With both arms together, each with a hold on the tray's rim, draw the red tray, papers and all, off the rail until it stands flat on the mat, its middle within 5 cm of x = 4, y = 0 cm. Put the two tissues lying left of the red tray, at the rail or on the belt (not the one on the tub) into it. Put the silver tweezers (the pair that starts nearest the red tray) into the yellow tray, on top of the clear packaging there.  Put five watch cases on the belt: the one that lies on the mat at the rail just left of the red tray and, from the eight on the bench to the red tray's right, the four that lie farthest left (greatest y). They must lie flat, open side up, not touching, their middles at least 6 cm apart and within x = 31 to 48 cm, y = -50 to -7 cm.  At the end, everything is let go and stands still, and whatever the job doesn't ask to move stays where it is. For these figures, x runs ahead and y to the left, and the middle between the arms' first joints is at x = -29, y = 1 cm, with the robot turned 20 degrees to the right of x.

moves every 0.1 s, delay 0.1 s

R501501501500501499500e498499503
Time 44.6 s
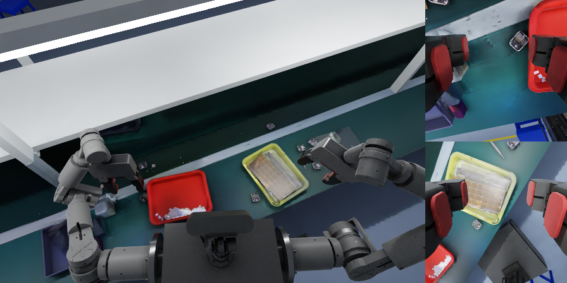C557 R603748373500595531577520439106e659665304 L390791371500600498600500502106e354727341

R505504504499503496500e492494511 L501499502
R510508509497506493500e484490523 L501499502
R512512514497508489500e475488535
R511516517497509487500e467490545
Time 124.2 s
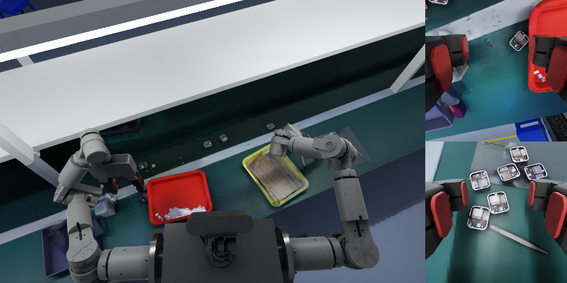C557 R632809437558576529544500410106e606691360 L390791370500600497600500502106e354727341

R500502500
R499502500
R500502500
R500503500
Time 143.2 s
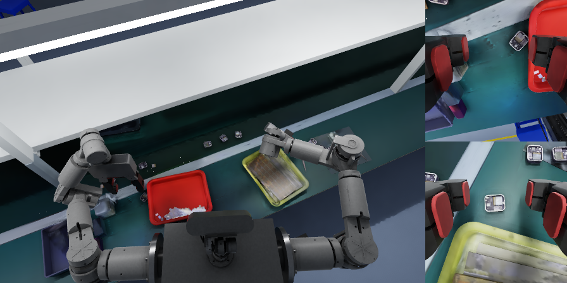C557 R601805445540582541572500430105e613705361 L390791370500600497600500502106e354727341

R502504497500499500500
R501503498
R501503499
R501503499
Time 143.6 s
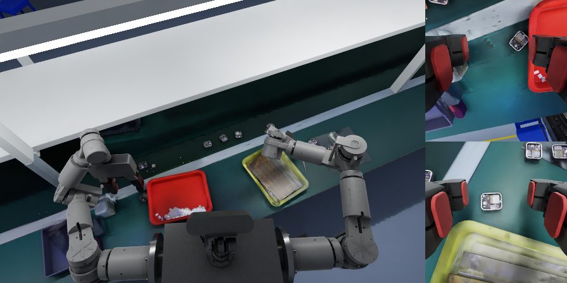C557 R602806444540582542572500431106e615706361 L390791370500600497600500502106e354727341

R501503499
R501503499500499500500
R501503499
R500503500
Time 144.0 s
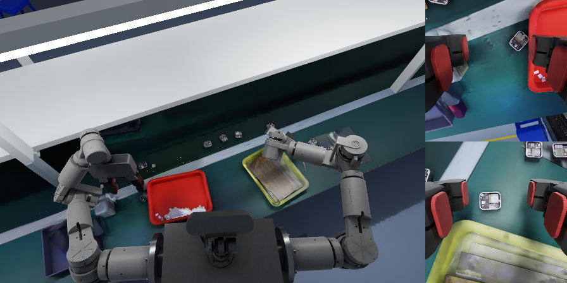C557 R603808443540582542573500431106e616706361 L390791370500600497600500502106e354727341

R500502500
R501502499
R501502499
R500502500
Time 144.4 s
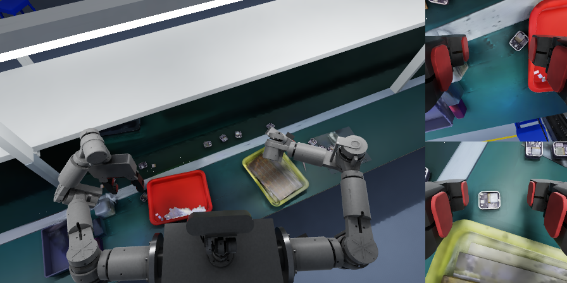C557 R603808443539582542573500432106e616707361 L390791370500600497600500502106e354727341

R500502500
R500502500
R500502500
R500503500
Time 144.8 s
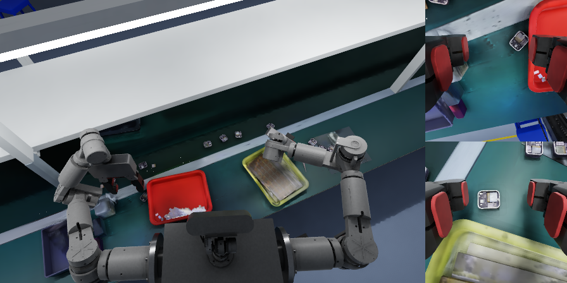C557 R603809443539582542573500432106e616707361 L390791370500600497600500502106e354727341

R500503500
R500502500
hold
hold
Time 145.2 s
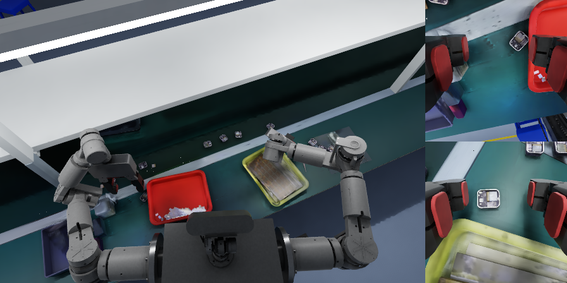C557 R603810443539582542573500432106e616708361 L390791370500600497600500502106e354727341

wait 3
R500502500
R500503501500499500500
R500503501
R499502500
R499502500
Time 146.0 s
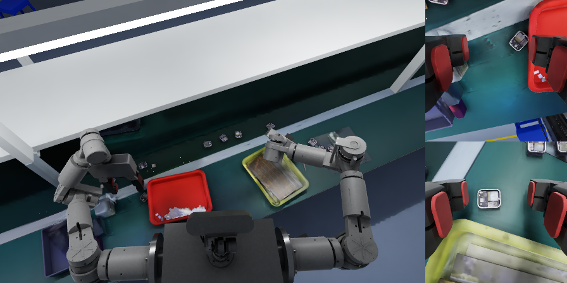C557 R603811443539582542573500432106e617708361 L390791370500600497600500502106e354727341

R500502501500499500500
R500502501
R499502501
R500502500
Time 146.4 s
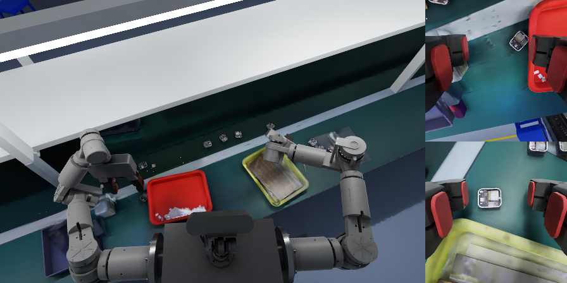C557 R603812443539582543574500433106e617709361 L390791370500600497600500502106e354727341

R500502500
R500502501500499500500
R499503501
R499503500
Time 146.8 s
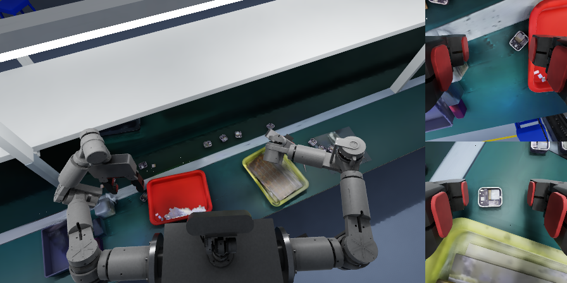C557 R602813443538582543574500433106e617709361 L390791370500600497600500502106e354727341

hold
R500501501
R500502501
R500502500500499500500
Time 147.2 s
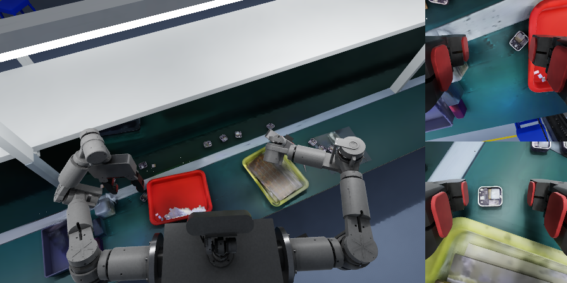C557 R602814443538582543575500433106e617710361 L390791370500600497600500502106e354727341

R500503500
R499503500
R500502500
R500501500
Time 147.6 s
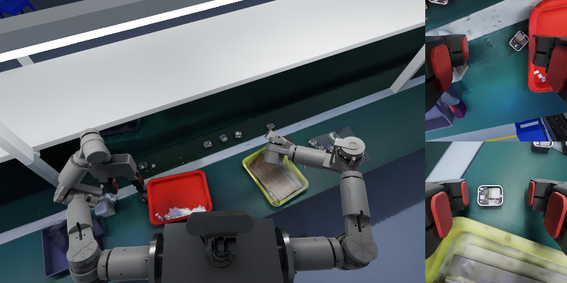C557 R602815444538582543575500434106e617710361 L390791370500600497600500502106e354727341

R500502500
R500502500
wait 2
R500499500
R500498499
hold
R500499500500500500493
R499499500500500500493
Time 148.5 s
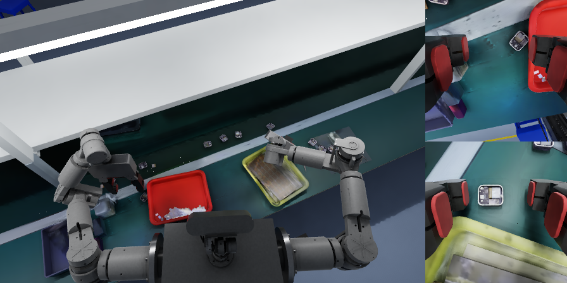C557 R602815444538582543575500434106e617710361 L390791370500600497600500502106e354727341

R497499502500500500487
R495500504500500500487
R494501504500500500487
R495501504500500500487
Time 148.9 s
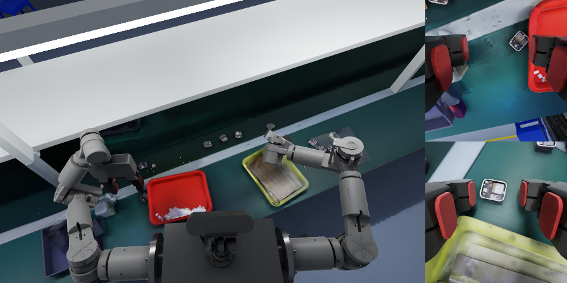C557 R601815445538582544575501434063e616710361 L390791370500600497600500502106e354727341

R498501502500500500487
R499501501500500500487
R500501501500500500487
R500501500500500500487
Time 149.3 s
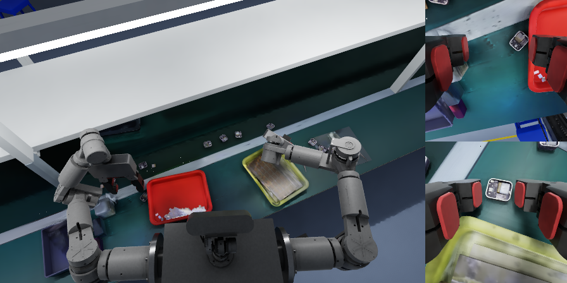C557 R600815445538582544575500434047e614711361 L390791370500600497600500502106e354727341

R499501500500500500487
R499501500500500500487
R500495501500500500495
R500492500500500500493
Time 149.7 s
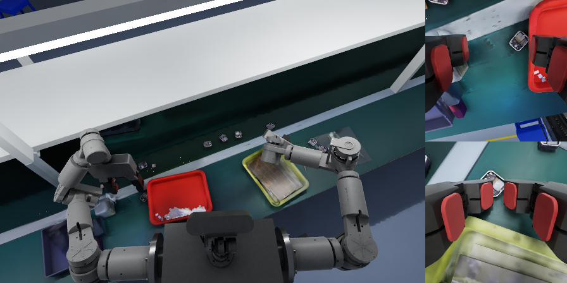C557 R599816445538582544575500434009e614711361 L390791370500600497600500502106e354727341

R500486500
R500481500
R499480500
R499480501
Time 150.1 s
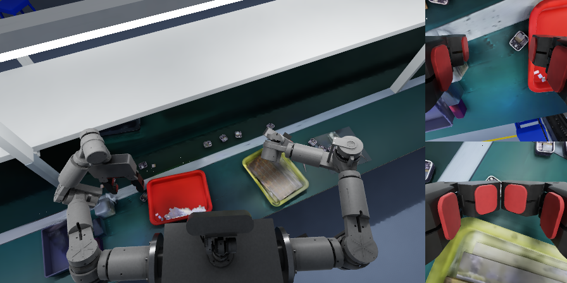C557 R600811445538582543575500434001e614708361 L390791370500600497600500502106e354727341

R495480503
R491479506
R494489504
R498497501
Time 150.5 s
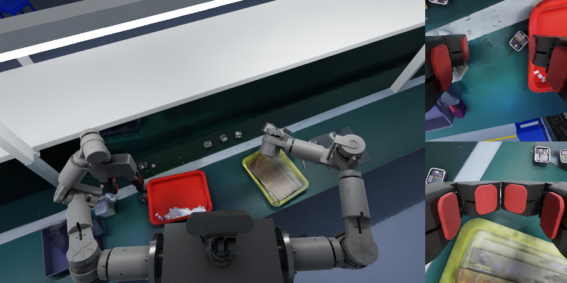C557 R597802447538582543575500434001e612704361 L390791370500600497600500502106e354727341

hold
hold
hold
R501500501500497500540
R501500501500495500540
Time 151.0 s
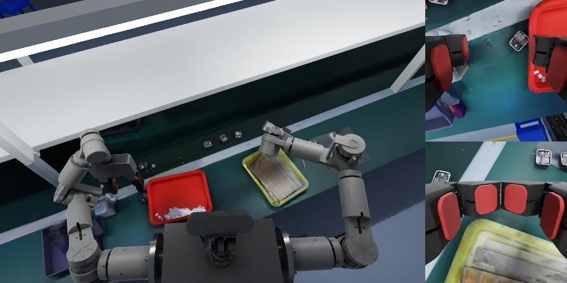C557 R597801447537582544576500435011e613704361 L390791370500600497600500502106e354727341

R505500502501491500540
R506500503502486500540
R508500503502484500540
R507500504501483499527
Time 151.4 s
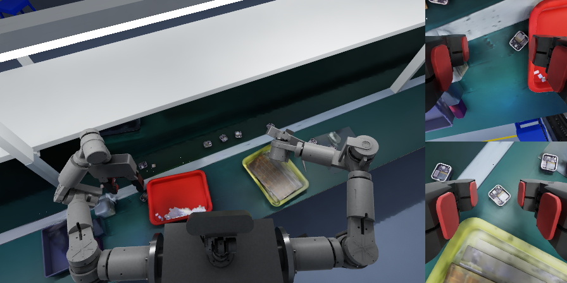C557 R599803447530581550585501448087e624703358 L390791370500600497600500502106e354727341

R509499505502483499513
R508500504502482500500
R507500504501482500500
R509500504502483500500
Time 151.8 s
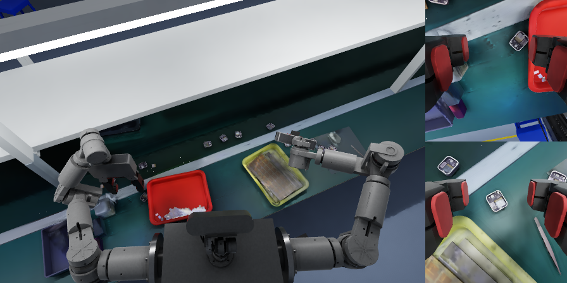C557 R602803449516580558596501472106e641701350 L390791370500600497600500502106e354727341

R508500504502483500500
R508500504502483500500
R507500503501485500500
R506499503501487500500
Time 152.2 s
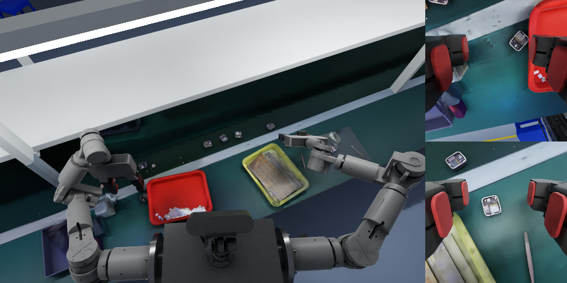C557 R605803451503578562600501495106e654701340 L390791370500600497600500502106e354727341

R505501502501489500500
R503501502501490500500
R503501501501491500500
R502502501501492500500
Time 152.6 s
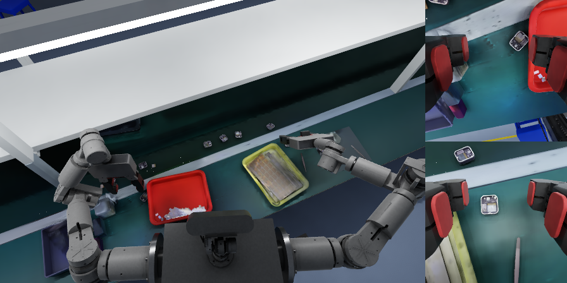C557 R606804451490578562599500515106e661701332 L390791370500600497600500502106e354727341

R502504501501494500500
R502505501501497500500
R502505501500498500500
R502505501
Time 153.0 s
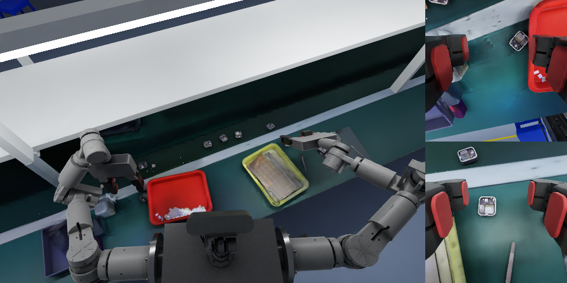C557 R607804452486577563598500522106e663702330 L390791370500600497600500502106e354727341

R501503501500498500500
R500503500
R499504500
R499504500
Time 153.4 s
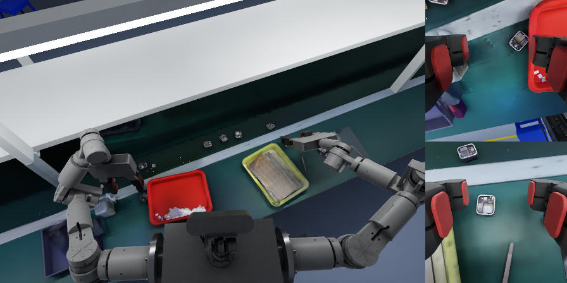C557 R607806452484577562597500525106e663702330 L390791370500600497600500502106e354727341

R500503500
R500503500
R500503500
R500502500
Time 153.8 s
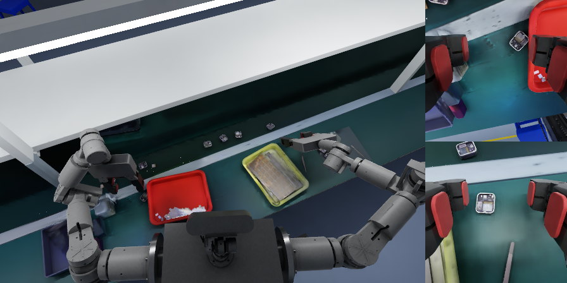C557 R607807452484577562597500525106e663703330 L390791370500600497600500502106e354727341

R500502500
R499502500
R499502500
R500502500
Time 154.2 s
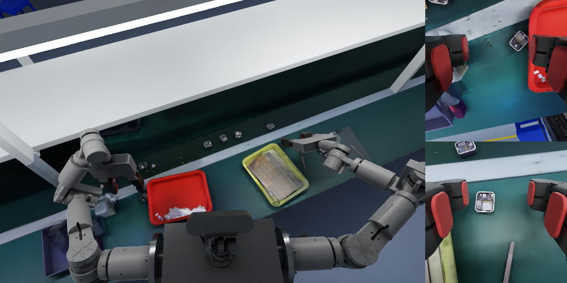C557 R608809452484577562597500524106e663704330 L390791370500600497600500502106e354727341

R500503500
R500502500
R500502500
R499502501
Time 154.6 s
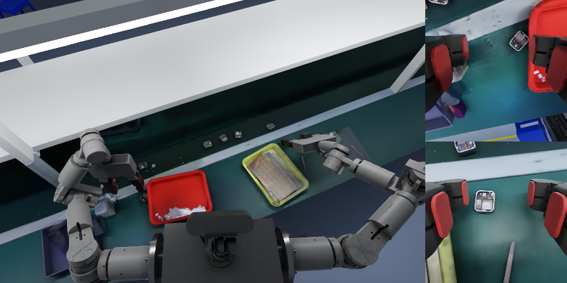C557 R607810452484577562597500524106e663704330 L390791370500600497600500502106e354727341

R500502500
hold
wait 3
R502504503
R504507505
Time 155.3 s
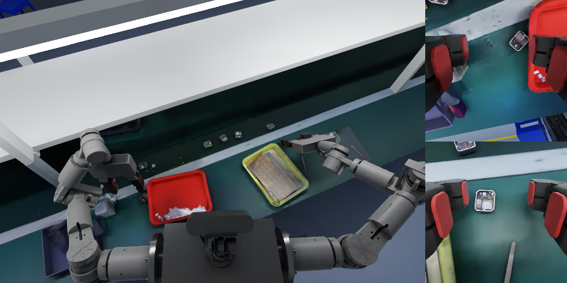C557 R608810452484577562597500524106e663704330 L390791370500600497600500502106e354727341

R502508503
R500509501
R500507500
R500505500
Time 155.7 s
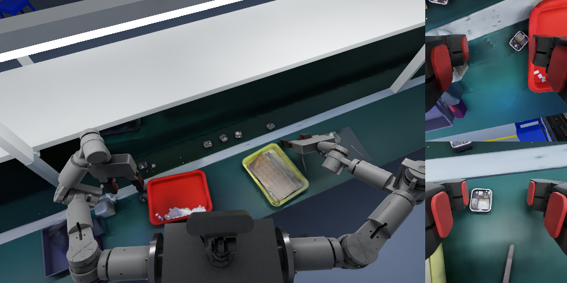C557 R608814453484577562597500524106e663706331 L390791370500600497600500502106e354727341

R503502501
R506501502
R508500502
R508500502
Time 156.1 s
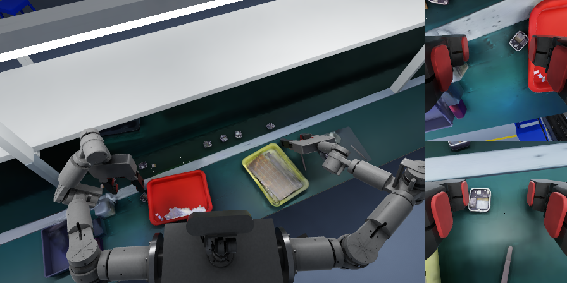C557 R609815454484577562597500525106e663706331 L390791370500600497600500502106e354727341

R509500502
R509500502
R505500501
R505500501
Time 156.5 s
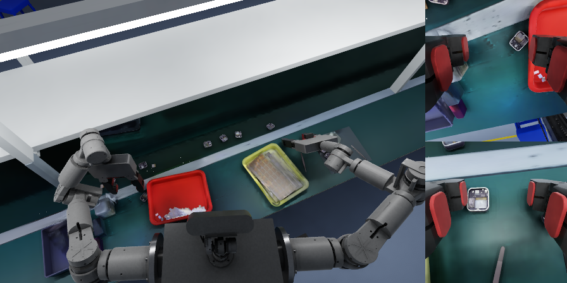C557 R612815455484577562597500525106e663706331 L390791370500600497600500502106e354727341

R507500502
R505501501
R501500500
R499500500
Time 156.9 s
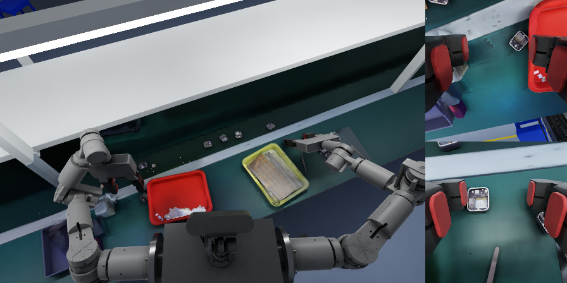C557 R614815456484577562597500525106e663706330 L390791370500600497600500502106e354727341

R497500499
R496500498
R496500498
R496500499
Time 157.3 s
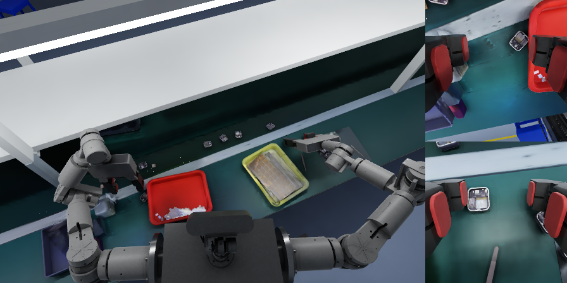C557 R614815456485577562597500524106e663706330 L390791370500600497600500502106e354727341

R497499500
R498500499
R497500499
R497500499
